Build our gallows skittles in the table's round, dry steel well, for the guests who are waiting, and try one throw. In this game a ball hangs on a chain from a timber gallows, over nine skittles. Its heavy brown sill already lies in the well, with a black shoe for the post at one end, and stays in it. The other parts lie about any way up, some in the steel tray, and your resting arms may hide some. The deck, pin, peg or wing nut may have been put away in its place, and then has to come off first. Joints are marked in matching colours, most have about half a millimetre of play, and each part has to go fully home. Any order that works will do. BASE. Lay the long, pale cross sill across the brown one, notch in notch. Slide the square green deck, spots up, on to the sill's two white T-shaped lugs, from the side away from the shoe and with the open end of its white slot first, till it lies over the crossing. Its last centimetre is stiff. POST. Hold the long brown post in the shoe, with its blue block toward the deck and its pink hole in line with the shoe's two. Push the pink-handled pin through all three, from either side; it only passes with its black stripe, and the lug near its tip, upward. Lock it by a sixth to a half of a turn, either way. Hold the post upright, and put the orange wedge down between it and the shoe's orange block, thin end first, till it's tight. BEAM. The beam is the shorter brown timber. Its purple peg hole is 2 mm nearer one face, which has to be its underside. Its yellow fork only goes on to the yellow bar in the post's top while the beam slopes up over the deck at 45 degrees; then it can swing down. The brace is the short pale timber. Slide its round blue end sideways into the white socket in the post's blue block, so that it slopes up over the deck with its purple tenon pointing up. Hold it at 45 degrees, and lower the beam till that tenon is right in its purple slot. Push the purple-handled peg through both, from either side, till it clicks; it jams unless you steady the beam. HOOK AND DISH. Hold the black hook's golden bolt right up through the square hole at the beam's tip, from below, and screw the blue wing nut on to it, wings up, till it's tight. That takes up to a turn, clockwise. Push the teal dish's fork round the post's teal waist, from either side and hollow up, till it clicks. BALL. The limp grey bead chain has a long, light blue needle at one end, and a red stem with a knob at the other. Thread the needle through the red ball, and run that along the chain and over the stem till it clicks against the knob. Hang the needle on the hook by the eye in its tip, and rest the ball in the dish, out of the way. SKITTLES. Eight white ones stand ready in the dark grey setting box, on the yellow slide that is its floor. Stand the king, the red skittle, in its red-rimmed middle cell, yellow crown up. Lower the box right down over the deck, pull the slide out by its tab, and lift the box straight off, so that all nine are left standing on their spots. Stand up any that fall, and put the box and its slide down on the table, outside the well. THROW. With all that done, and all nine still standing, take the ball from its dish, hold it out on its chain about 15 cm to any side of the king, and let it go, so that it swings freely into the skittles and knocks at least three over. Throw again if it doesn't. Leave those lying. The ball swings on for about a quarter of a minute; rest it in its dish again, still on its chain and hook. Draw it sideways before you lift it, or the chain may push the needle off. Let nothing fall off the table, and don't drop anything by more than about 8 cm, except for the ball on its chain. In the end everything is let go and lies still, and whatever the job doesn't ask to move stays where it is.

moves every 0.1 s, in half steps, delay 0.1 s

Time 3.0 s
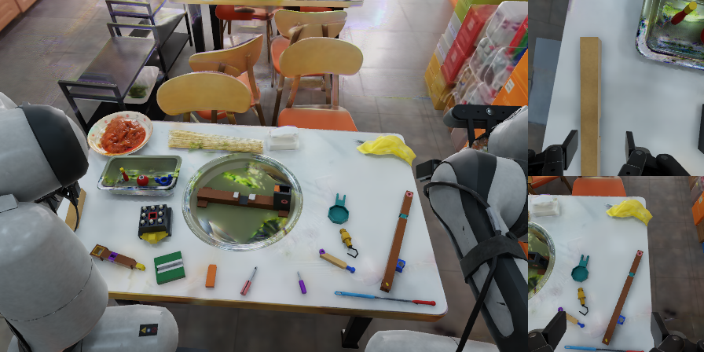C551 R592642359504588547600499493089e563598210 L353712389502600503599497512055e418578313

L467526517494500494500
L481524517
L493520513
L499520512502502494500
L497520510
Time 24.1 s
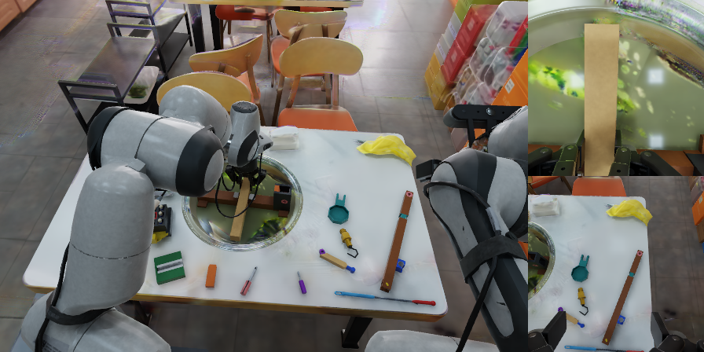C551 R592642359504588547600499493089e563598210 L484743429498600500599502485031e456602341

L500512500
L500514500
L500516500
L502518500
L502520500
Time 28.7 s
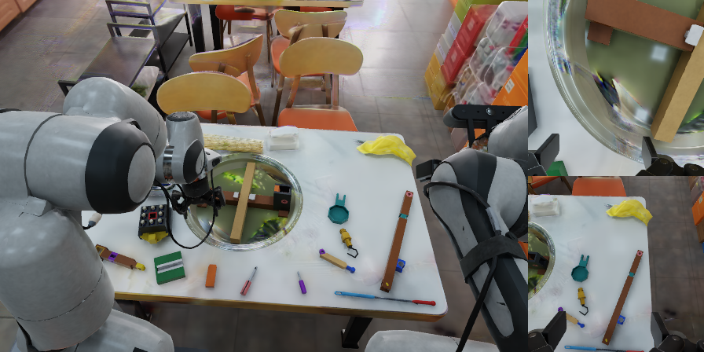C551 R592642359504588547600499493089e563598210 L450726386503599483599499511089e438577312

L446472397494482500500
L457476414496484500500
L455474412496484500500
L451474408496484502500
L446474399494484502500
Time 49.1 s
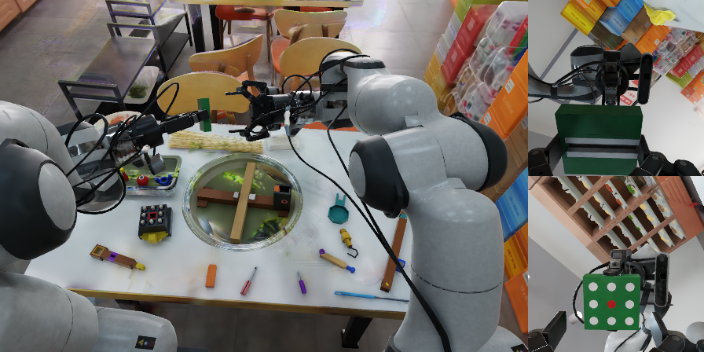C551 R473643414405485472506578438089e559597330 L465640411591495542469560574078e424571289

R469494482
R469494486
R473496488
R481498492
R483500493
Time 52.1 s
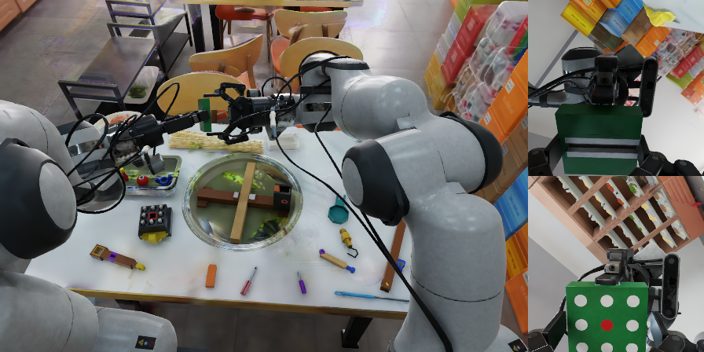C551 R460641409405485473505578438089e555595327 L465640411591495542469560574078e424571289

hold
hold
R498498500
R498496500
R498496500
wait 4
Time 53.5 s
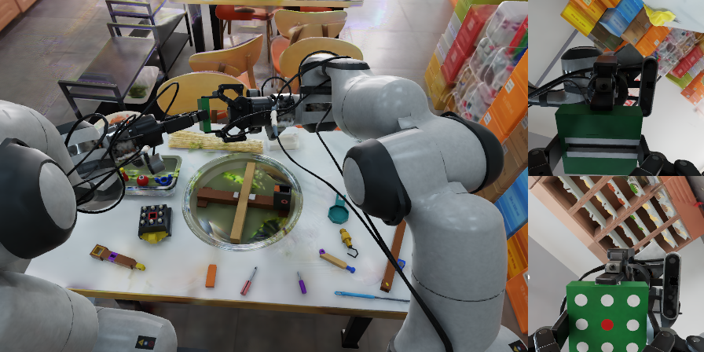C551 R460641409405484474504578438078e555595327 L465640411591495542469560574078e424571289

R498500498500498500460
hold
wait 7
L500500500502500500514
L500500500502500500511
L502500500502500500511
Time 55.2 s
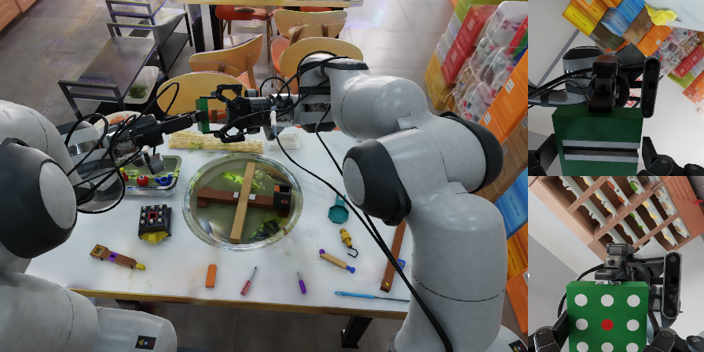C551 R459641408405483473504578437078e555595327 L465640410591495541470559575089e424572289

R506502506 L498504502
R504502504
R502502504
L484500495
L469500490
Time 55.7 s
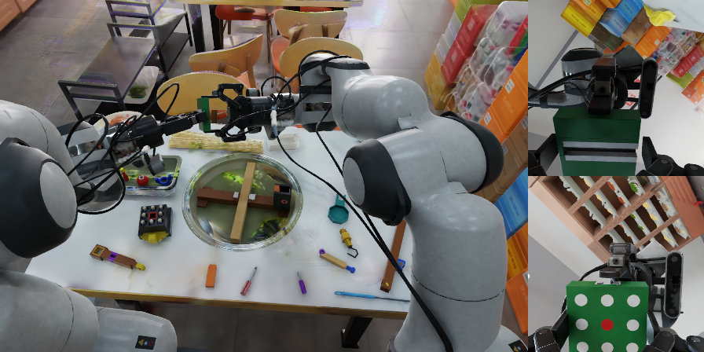C551 R460641409405484473504578438078e555595327 L465641410591495542469559575089e424572289

L455498482
R500504500 L450498474
L449498466
L449498462
L443482455
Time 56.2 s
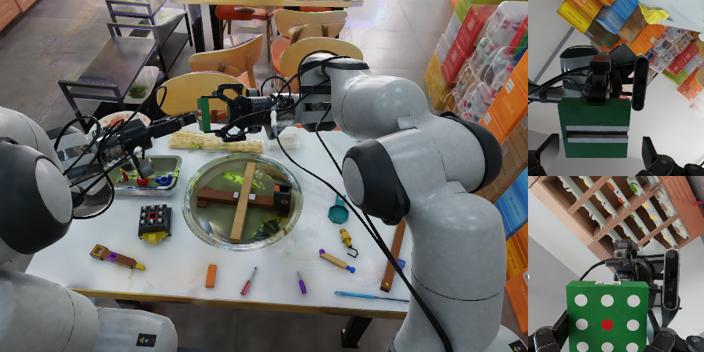C551 R460641409405484473505578438078e555595327 L456642409590495544467559574089e423572288

L436466451502506498500
L437456453502506498500
L434446451502506498500
L432438450
L437440453498506500500
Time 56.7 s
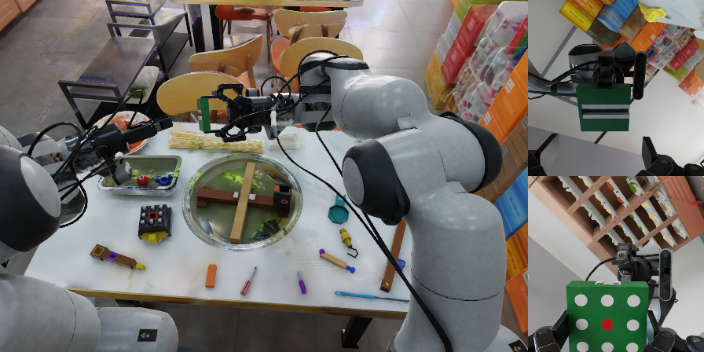C551 R460641409405484473505578438078e555595327 L443638403590493544467557575089e421572285

L436438453496506500500
L434438451494506500500
L437442453494506500500
L434442453492506501500
L432442452492506501500
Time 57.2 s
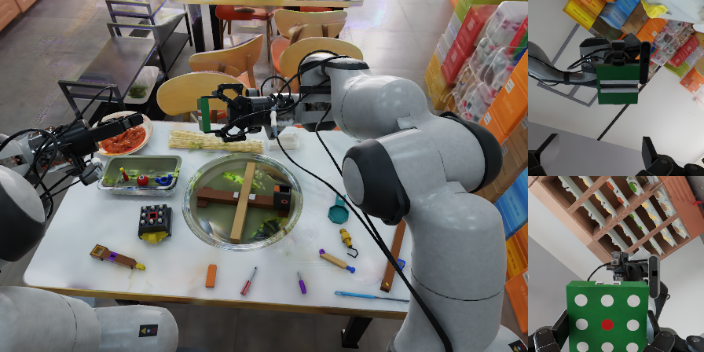C551 R460641409405484473505578438078e555595327 L430630397589492544467557576089e420572280

L437446455492506501500
L459458465492506501500
L482472475492506501500
R521510484493508487490 L500482480492508501500
R545518467488516473490 L507486483494508502500
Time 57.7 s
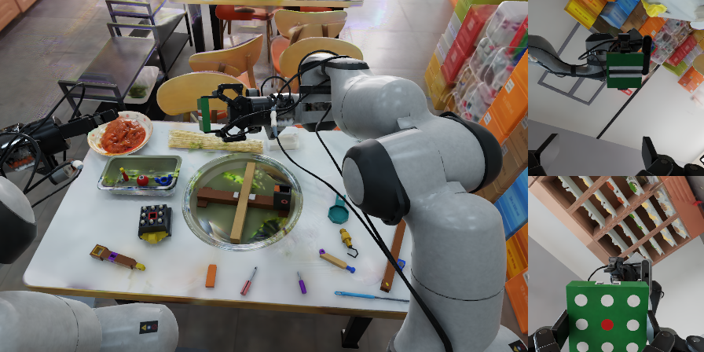C551 R460641409405485473506578437078e556593325 L421624393589493545467557575089e419572277

R560528457485524463490 L507488483494508502500
R567524445483530457490 L505488484494506502500
R561522441482532454490 L503488486494504502500
R553526440482532454490 L503488490
R540536447482530454490 L502492494
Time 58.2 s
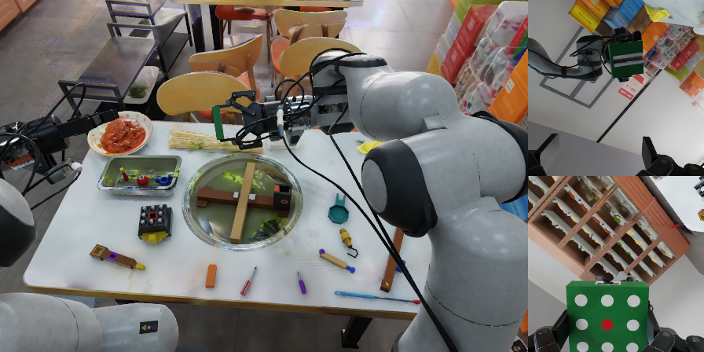C551 R470648406401507486515568428078e559585314 L422623391591495542469559574089e420572276

R534546455482530454490
R525554466482528454490
R518558473482528454490 L500506504
R512560481482528454490 L500508504
R505562488483528457490 L500508504
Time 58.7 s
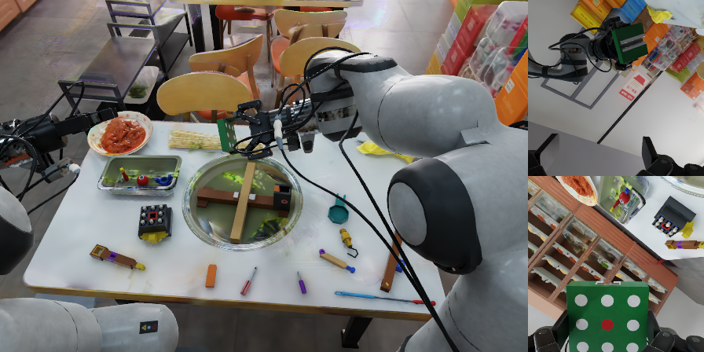C551 R475658404406535500520554418078e561578302 L422622391591495542469559574089e420572275

R497566492483528457490 L500506502
R492568495483528457490 L500506502
R486574501483526457490 L502504502
R484576505483526457490
R477584514483526457490
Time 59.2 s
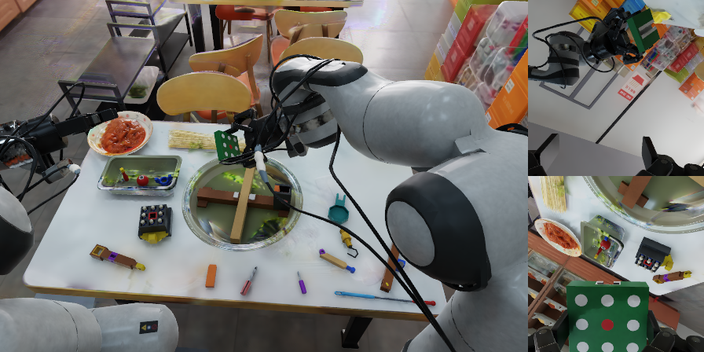C551 R473671406421560509519538410078e558577300 L422623391590495542468559574089e420572275

R470592524483526457490
R472568524488518469490
R468570530490518471490
R469574536490520469490
R473564532492518473490
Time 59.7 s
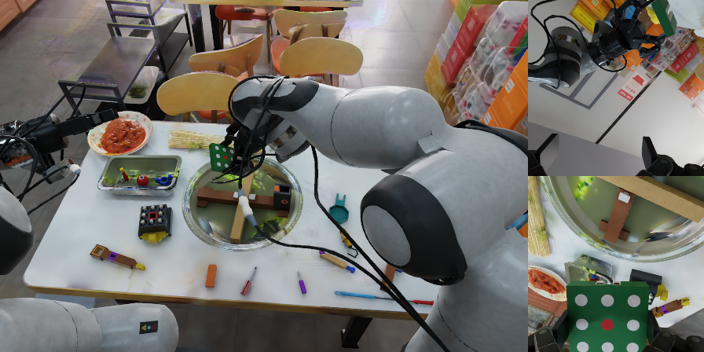C551 R469686409440579511514524404078e550581305 L423623391591495542469560574089e420572275

R465570531492518473490
R463576533490518471490
R469568532492516473490
R467574536492518473490
R465580535492518471490
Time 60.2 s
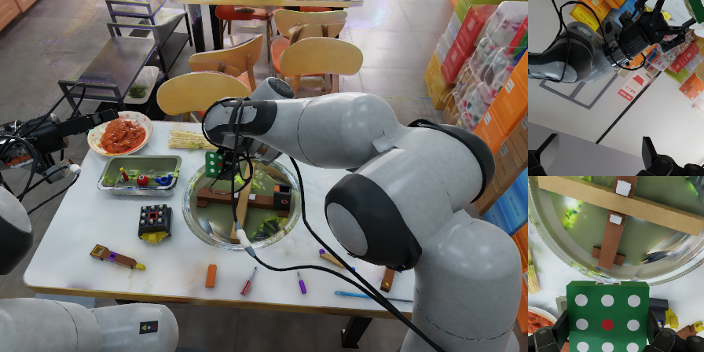C551 R465697413455589510508515401078e542588311 L423623391591495542469560574089e420572275

R467576534492516473490
R463582531490516473490
R462586529490516471490
R466584529490516471490
R464588529490516471490
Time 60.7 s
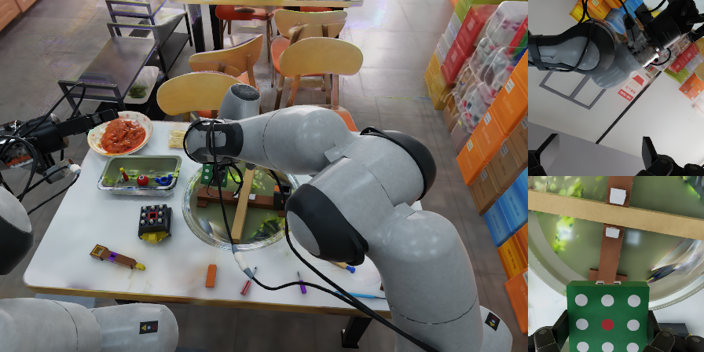C551 R460712417473596507499507400078e530600318 L423623391591495542469559574089e420572275

R464590529490514471490
R464592529490514471490
R468590530492514471490
R472582526492514473490
R476570522494512475490
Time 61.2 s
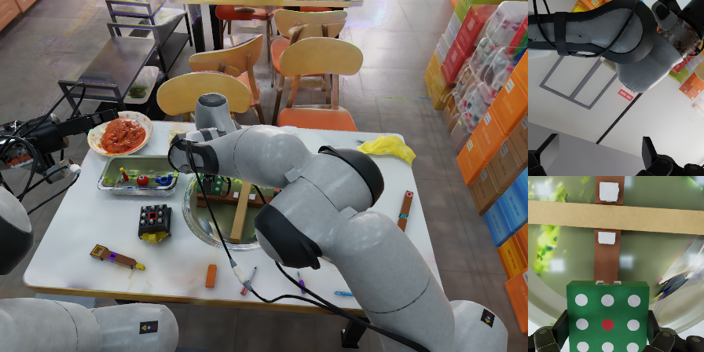C551 R456728420491600501489500401078e520616324 L422623391591495542468559574089e420572275

R480558521496508480490
R483536517499504486490
R495524512501502492490
R504516506
R512510501
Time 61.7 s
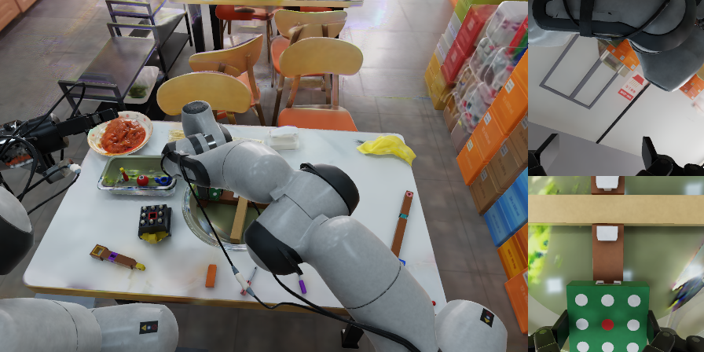C551 R454737422499600499486499401078e516629327 L422623391590495542468559574089e420572275

R514508499
R516508497
R516512495
R519514491
R515512491
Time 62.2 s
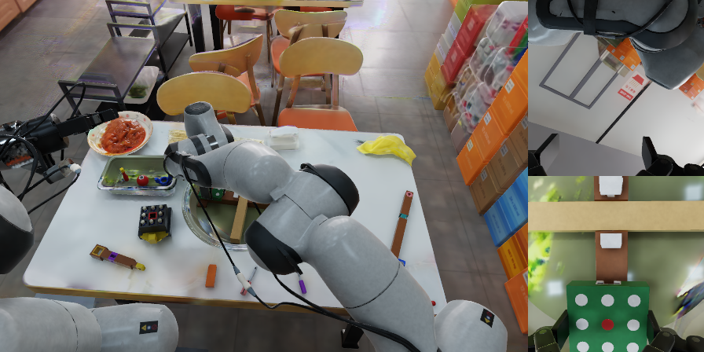C551 R457738423500600499485499401078e516630328 L422623391590495542468559574089e420572275

R511508493
R507504492
R505500492
R505500492
R505500492
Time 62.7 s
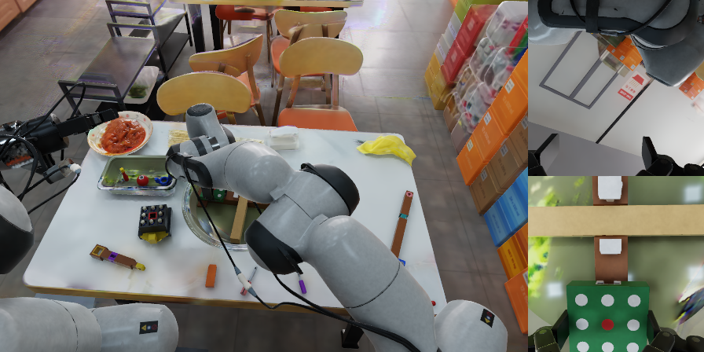C551 R458740423500600499484499401078e517630328 L422623391590495542468559574089e420572275

R505500492
R503496490
R501492490
R499490492
R498492494
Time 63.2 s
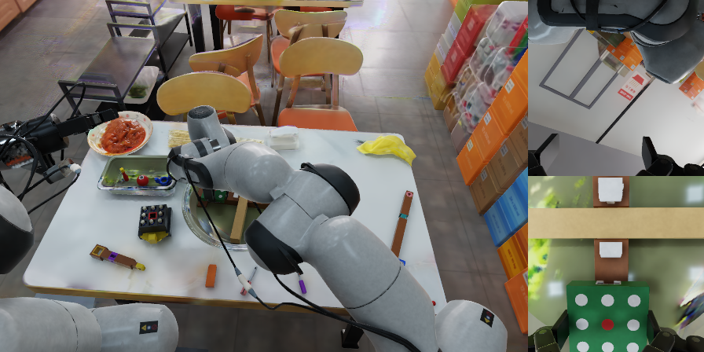C551 R458740422500600500485500401078e517629327 L422623391590495542468559574089e420572275

hold
hold
R500506502
R500506504
R498504504
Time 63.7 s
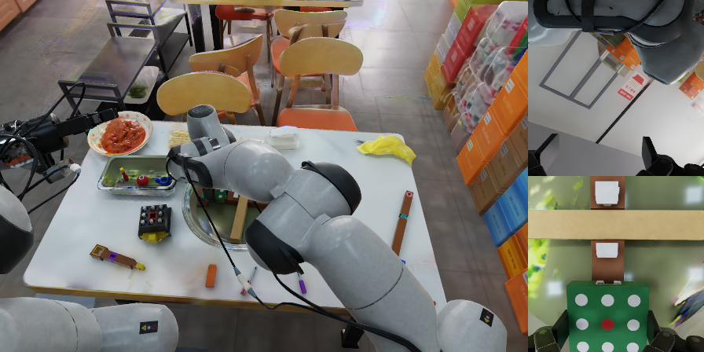C551 R458739422500600499486499401078e517627327 L422623391590495542468559574089e420572275

R498504504
R498504504
R498504504
R498504504
R498504504
R498504504
R498504504
R498502504
R498502504
R498500504
R496498504
R496498504
R500504504
R506510504502500502490
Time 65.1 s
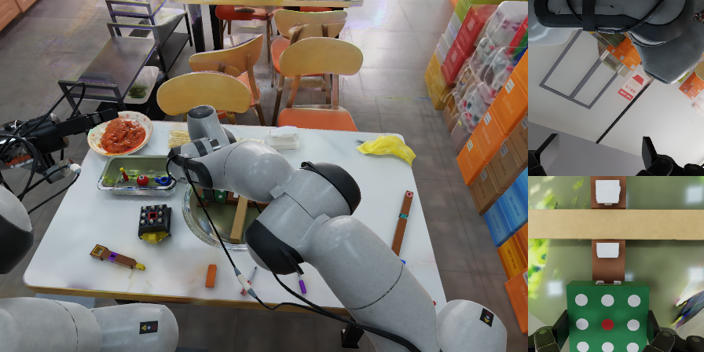C551 R458739422500600500486500401078e517628327 L422623391590495542468559574089e420572275

R506512502
R506508500
R504506496
R503502492
R501500492
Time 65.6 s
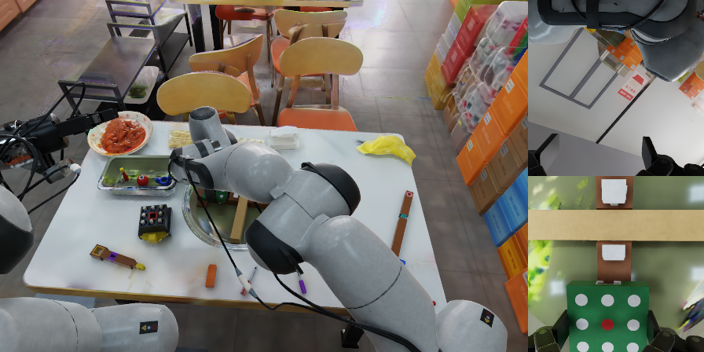C551 R459741423499600501486501401078e517629327 L422623391590495542468559574089e420572275

R501500492
R501500492
R501500492
R501500492
R501498492
R501498492
R507498491
R513498491
R513498491
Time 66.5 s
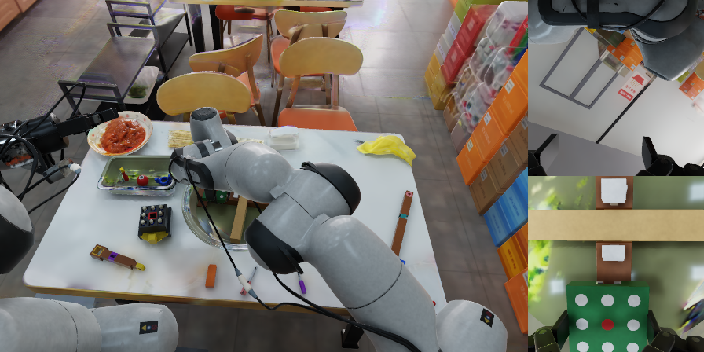C551 R459741423499600501486501401078e517628327 L422623391590495542468559574089e420572275

R511498491
R507498492
R504498494
R502498494
R502498496
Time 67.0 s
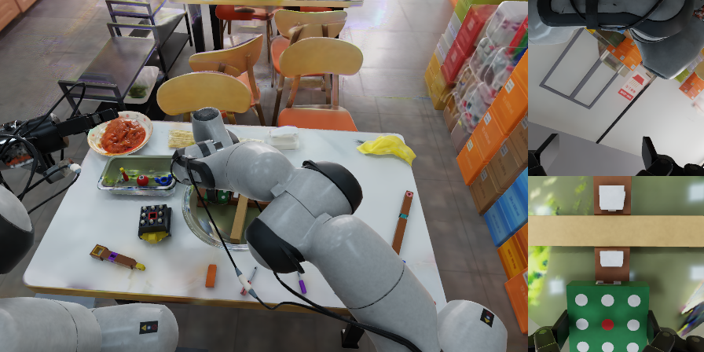C551 R460741423499600501486500401078e517627327 L422623391590495542468559574089e420572275

R502498496
R500496496
R500496498
hold
hold
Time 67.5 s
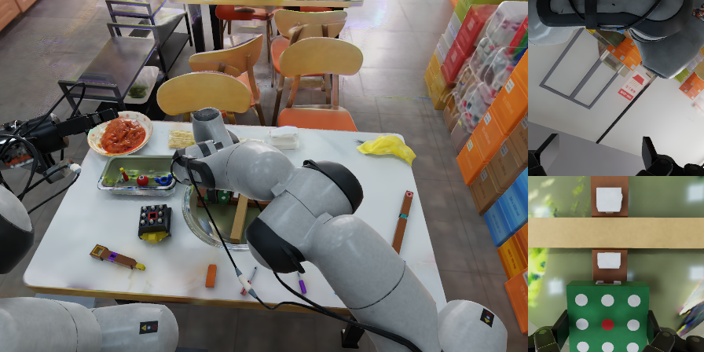C551 R461741422499600500486500401078e517626327 L422623391590495542468559574089e420572275

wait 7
R506502500
R512502499
R512502499
R510500501
R508500503
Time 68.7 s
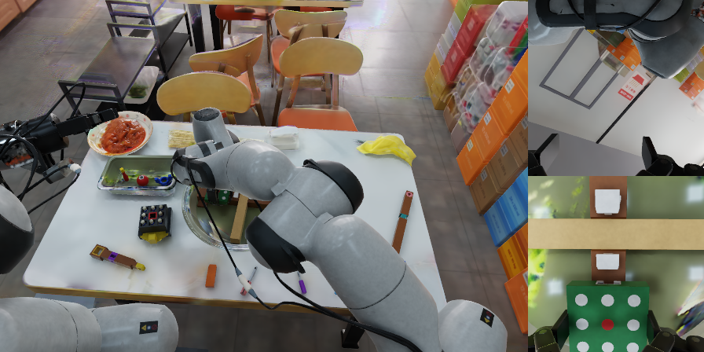C551 R461741421499600500486500401078e517626326 L422623391590495542468559574089e420572275

R506498504
R506500504
R506500504
R504500504
R504500504
R504500504
hold
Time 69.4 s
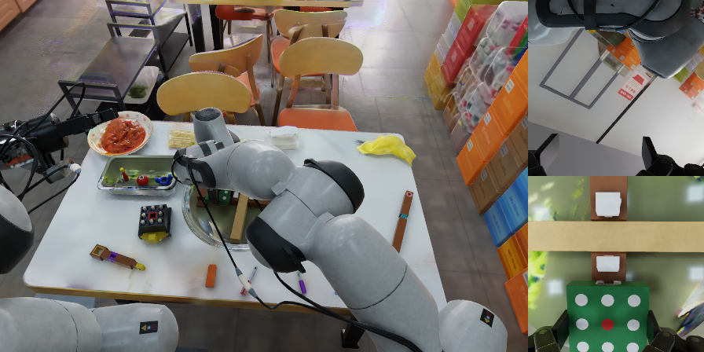C551 R462741422499600500486500401078e517625326 L422623391590495542468559574089e420572275

hold
hold
hold
hold
R502500498
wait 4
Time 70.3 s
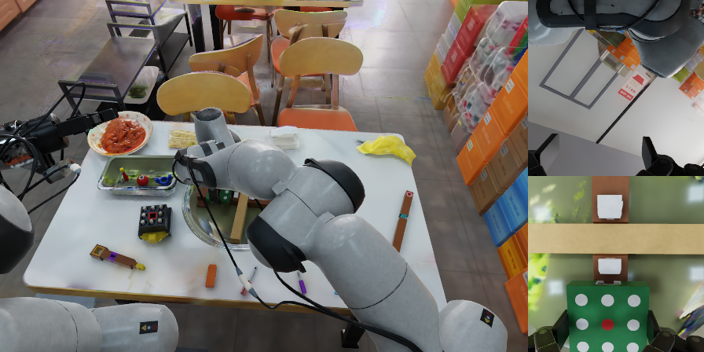C551 R462741422499600500486500401078e518625326 L422623391590495542468559574089e420572275

hold
hold
R502500500
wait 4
R504504498
R506508498500500498490
R510510497
R512512497498500496490
R514516495
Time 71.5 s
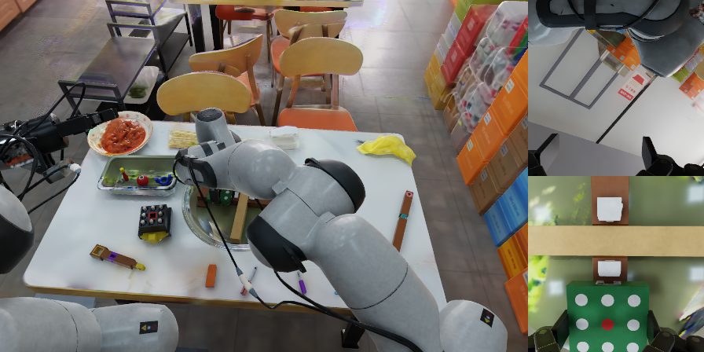C551 R463741422499600500486500401078e518625326 L422623391590495542468559574089e420572275

R518520495
R523520494
R529520492
R535520493
R537520491
R539520491
R539520493
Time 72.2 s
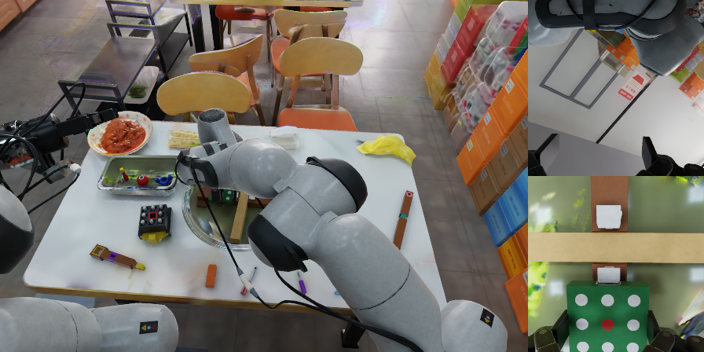C551 R465741421499600501486500401078e518623326 L422623391590495542468559574089e420572275

R541520493
R543520493
R545520493
R547520492
R547520492
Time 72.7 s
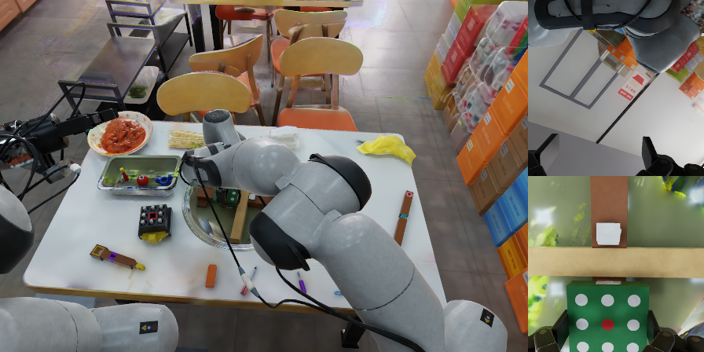C551 R470741420499600501486501401078e519620325 L422623391590495542468559574089e420572275

R547520492498502498490
R547520494
R547520494
R545520493
R543520493
